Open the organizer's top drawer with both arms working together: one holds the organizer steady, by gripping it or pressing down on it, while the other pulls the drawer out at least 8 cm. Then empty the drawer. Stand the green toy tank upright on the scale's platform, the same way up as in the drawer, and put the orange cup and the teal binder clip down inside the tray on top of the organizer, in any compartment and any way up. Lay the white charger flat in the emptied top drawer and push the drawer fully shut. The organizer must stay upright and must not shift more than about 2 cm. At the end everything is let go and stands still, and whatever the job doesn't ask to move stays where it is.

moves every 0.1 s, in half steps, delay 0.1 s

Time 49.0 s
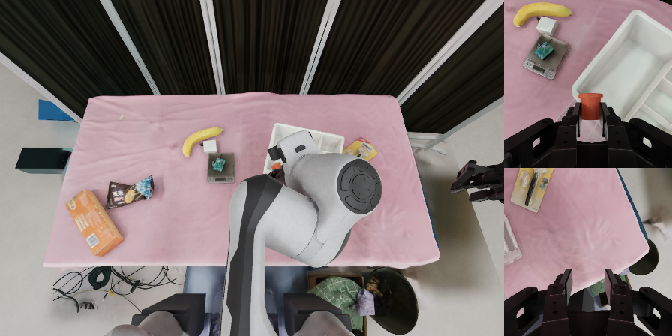C569 R622626284500600500588500453035e567543178 L521646308481591538588499547020e488567175

L542484601469472481490
L545480571475478482490
L540482538483486488490
L533484515489492491490
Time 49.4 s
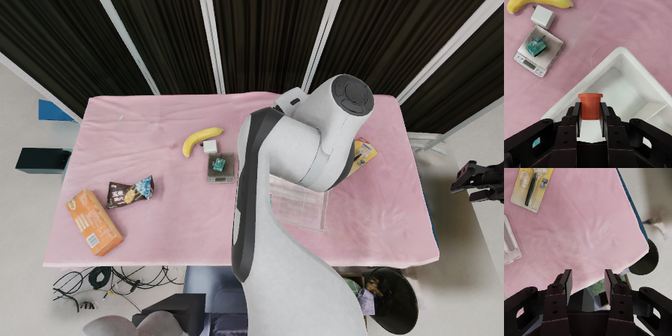C569 R622626284500600500588500453035e567543178 L523646324484596522581500558020e492568198

L523486504494494495490
L515488500495496496490
L508490501495496496490
L505490504497496497490
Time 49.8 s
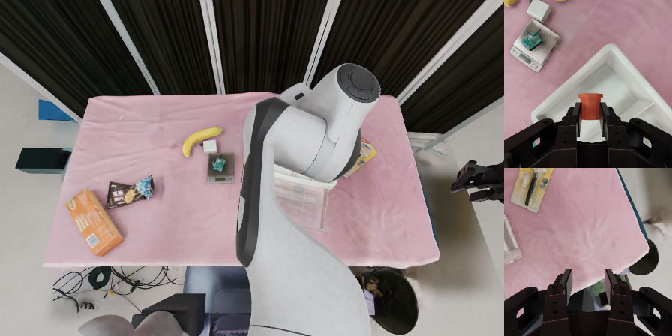C569 R622626284500600500588500453035e567543178 L526646324485597520580501560020e492568201

L502490505
L502492505
L502496501
hold
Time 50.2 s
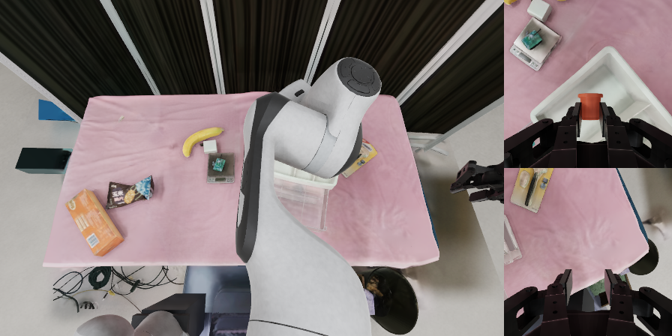C569 R622626284500600500588500453035e567543178 L526645325485597519579500561020e492568202

L502500496
L502500496
L502498496
hold
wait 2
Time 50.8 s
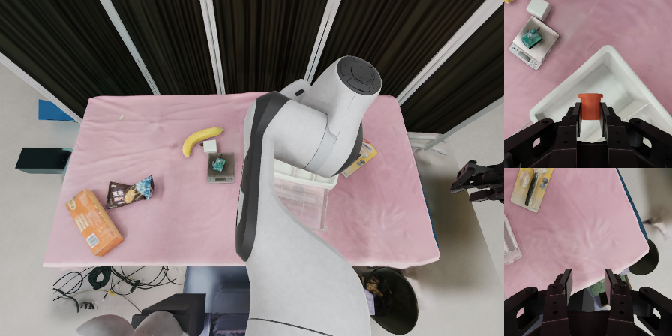C569 R622626284500600500588500453035e567543178 L527645325486597518579500561020e491568203

hold
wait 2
L499522506
L501540516
L502550521
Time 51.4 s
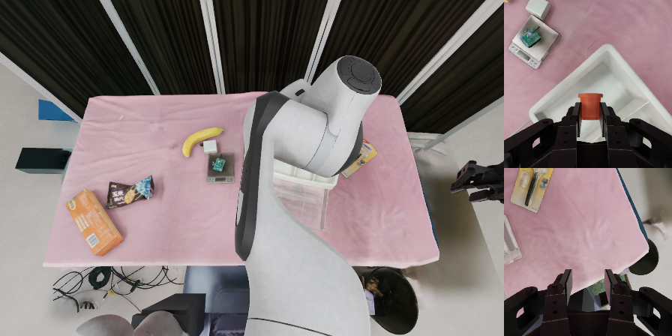C569 R622626284500600500588500453035e567543178 L527645325486597518579500561020e491568203

L499552526
L500546529
L499542526505502502490
L500530524507502503490
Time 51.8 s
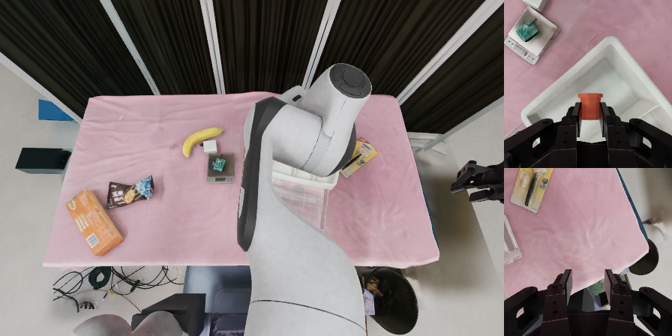C569 R622626284500600500588500453035e567543178 L527651325487598515579501562020e492569205

L499520522507502503490
L499512522508502501490
L499508522508502501490
L499508522508502501516
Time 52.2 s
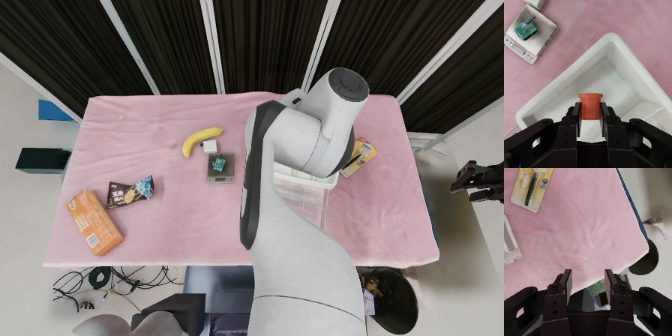C569 R622626284500600500588500453035e567543178 L527654325487598515579502562020e493570206

L497508521508502501516
L496508518505502502516
L496508514504502502509
L496504509
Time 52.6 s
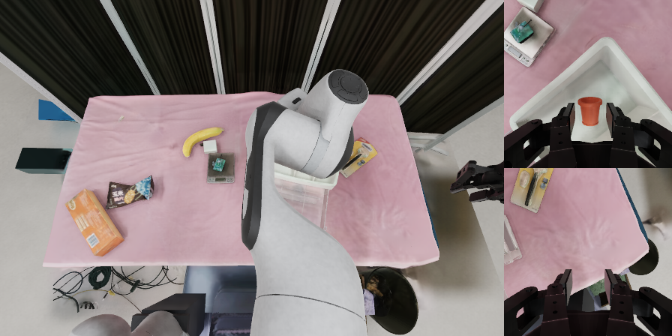C569 R622626284500600500588500453035e567543178 L528654327487598517579500562036e494571206

L498500505
L499496502
L500494500
L501494498
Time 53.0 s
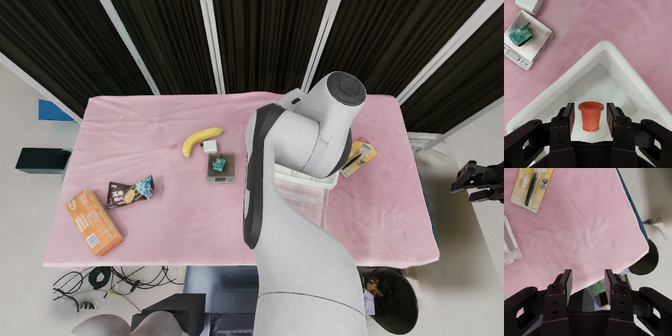C569 R622626284500600500588500453035e567543178 L527655328486597518579500561036e494572206

L501496498
L502496496
L502498495
L502498495
L502498495
L502498496
hold
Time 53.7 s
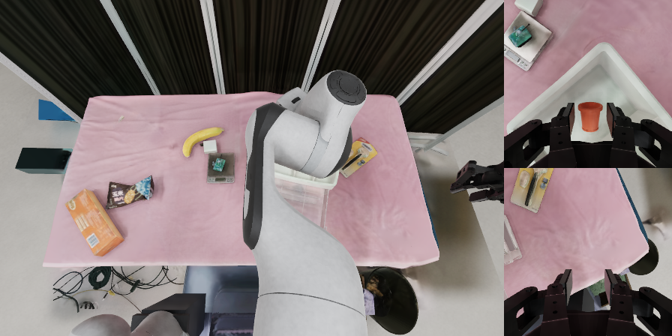C569 R622626284500600500588500453035e567543178 L527655328486597518579500561036e494572206

hold
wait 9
L504462491500502500500
L505426485
L501432435507524503500
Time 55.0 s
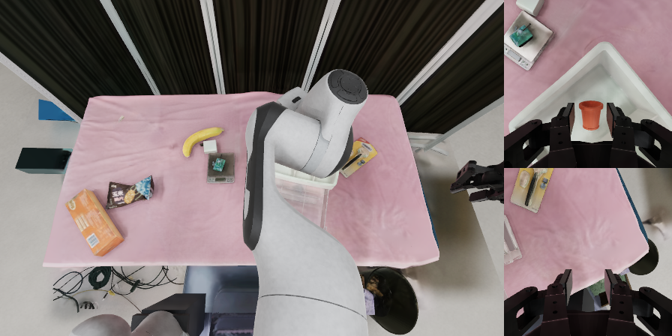C569 R622626284500600500588500453035e567543178 L527653328486597518579500561036e494571204

L492452388514546504500
L479496343516566507500
L469536317519576506500
L459564310516578507500
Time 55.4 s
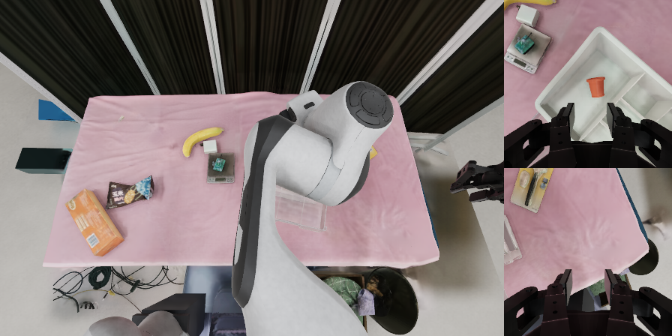C569 R622626284500600500588500453035e567543178 L529642315489595528590497544036e488564190

L453574314516578507500
L454572336516572507500
L456564359515566507500
L462552395513552506500
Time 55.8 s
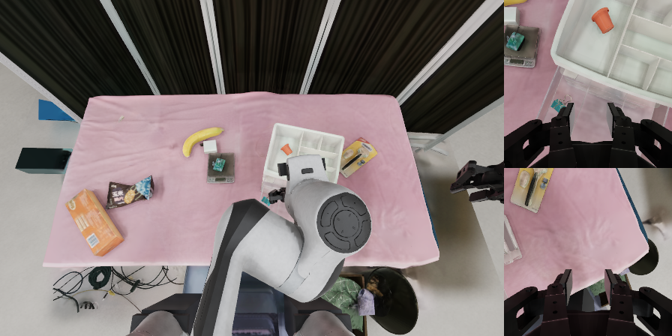C569 R622626284500600500588500453035e567543178 L526648289499592539600497509036e472556167

L469540422511542505500
L478530457507528503500
L483520479504518502500
L487514494504510502500
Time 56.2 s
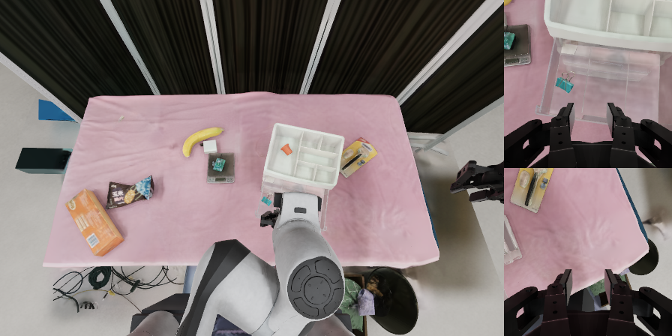C569 R622626284500600500588500453035e567543178 L523653276504591542600500491036e462555159

L491512500503508499500
L494512499503506499500
L494514499503506499500
L495514496
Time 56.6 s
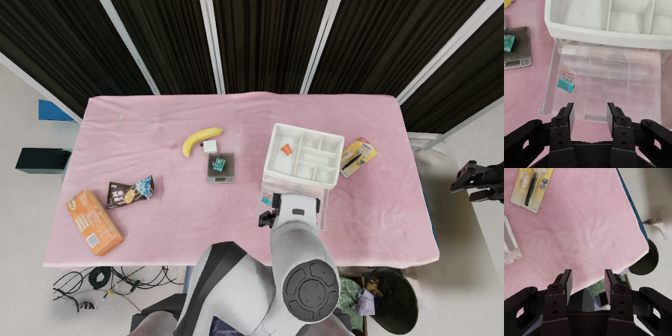C569 R622626284500600500588500453035e567543178 L523653277505590543599500489036e461554159

L498510495
L502506496
hold
hold
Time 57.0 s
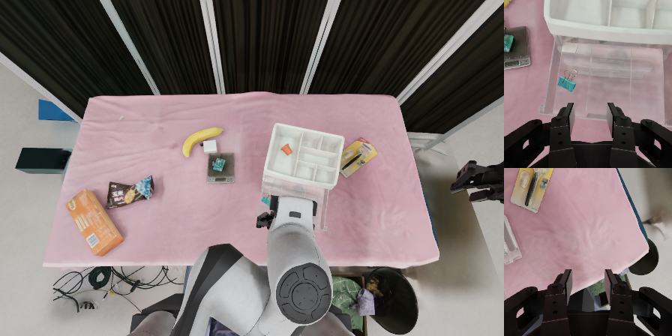C569 R622626284500600500588500453035e567543178 L522654276506590543599500487036e461554159

hold
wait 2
L499502508496484500494
L498506514492466499494
L496512524486444498500
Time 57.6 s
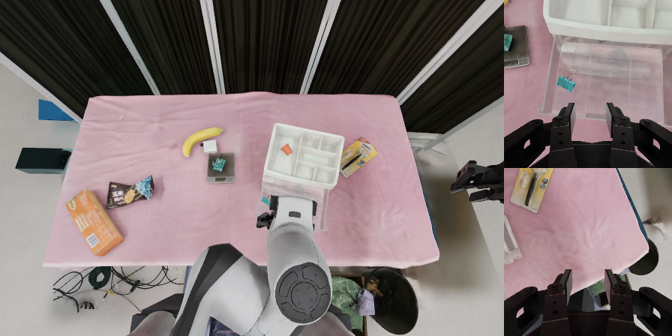C569 R622626284500600500588500453035e567543178 L522655276505590542600499491030e462554160

L497514531483430499500
L497514536480420500500
L497512536481416502500
L495514535481414502500
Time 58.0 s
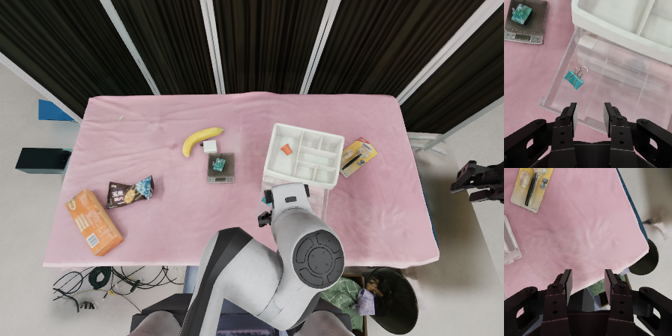C569 R622626284500600500588500453035e567543178 L521657280497594534598496520030e468555164

L493514534480414504500
L491518533482416505500
L491520533482420505500
L491522529484430506500
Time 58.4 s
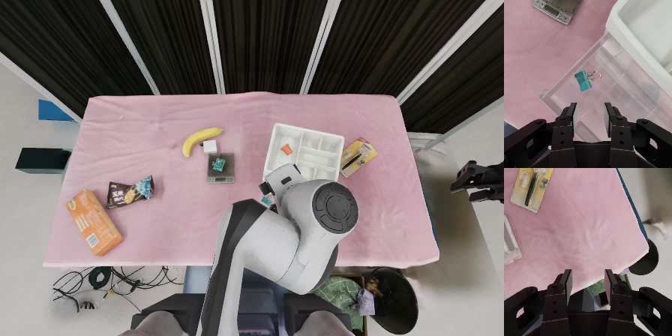C569 R622626284500600500588500453035e567543178 L520659284488597520582499557030e477558171

L491526524486438507500
L488534521490448508500
L485544518491454509500
L481552513495468511500
